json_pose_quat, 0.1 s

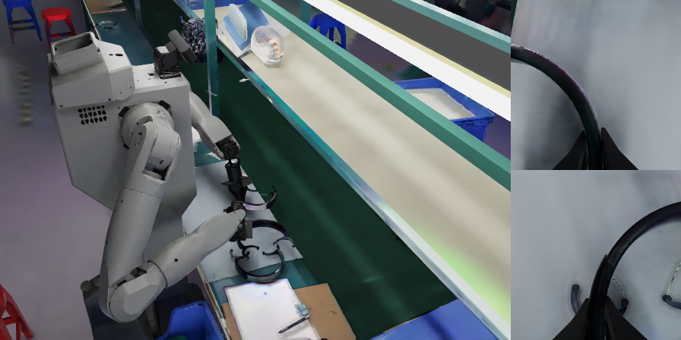R 258 -158 92, 19 49 -85, 94 -35 1, 12. L 350 58 68, 6 -46 -89, -99 -16 2, 12. Camera -184 -1433 1304, 31 77 -56, 93 -37 0
{"right": {"position": [0.258, -0.158, 0.092], "rotation": [0.151, -0.789, -0.551, -0.226], "gripper": 0.012}, "left": {"position": [0.350, 0.058, 0.068], "rotation": [0.162, 0.741, -0.627, 0.177], "gripper": 0.012}}

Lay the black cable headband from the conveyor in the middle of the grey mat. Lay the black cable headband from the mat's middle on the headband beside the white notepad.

{"right": {"position": [0.254, -0.166, 0.093], "rotation": [0.153, -0.793, -0.545, -0.227], "gripper": 0.000}, "left": {"position": [0.326, 0.049, 0.069], "rotation": [0.169, 0.723, -0.647, 0.175], "gripper": 0.000}}
